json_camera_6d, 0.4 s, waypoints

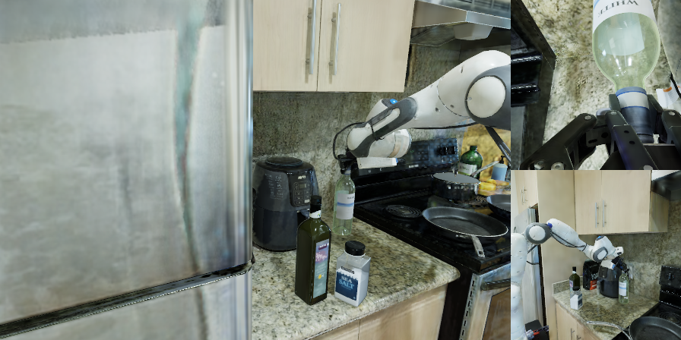R 356 2 1178, -16 60 78, -97 5 -23, 30. Camera 575, 0 -97 -24
{"arm": {"position": [0.356, 0.002, 1.178], "rotation": [0.180, 0.799, -0.574, -0.971, 0.051, -0.234], "gripper": 0.030}}

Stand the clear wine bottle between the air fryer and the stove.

{"arm": {"position": [0.361, -0.018, 1.256], "rotation": [0.151, 0.799, -0.581, -0.979, 0.042, -0.197], "gripper": 0.000}}
